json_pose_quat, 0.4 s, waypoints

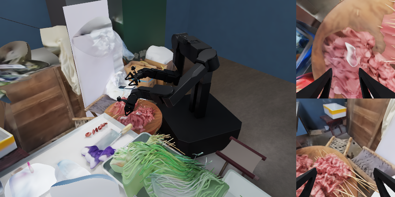R 445 -233 206, 94 1 -35, 1 -100 0, 99. L 539 47 109, 35 -6 -93, -41 -91 -10, 47. Camera 843 1303 1116, -29 -77 -56, -94 35 0
{"right": {"position": [0.445, -0.233, 0.206], "rotation": [0.003, -0.823, -0.001, -0.569], "gripper": 0.099}, "left": {"position": [0.539, 0.047, 0.109], "rotation": [0.008, -0.959, 0.217, -0.182], "gripper": 0.047}}

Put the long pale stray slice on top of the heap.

{"left": {"position": [0.506, 0.100, 0.122], "rotation": [-0.003, -0.927, 0.353, -0.127], "gripper": 0.065}}
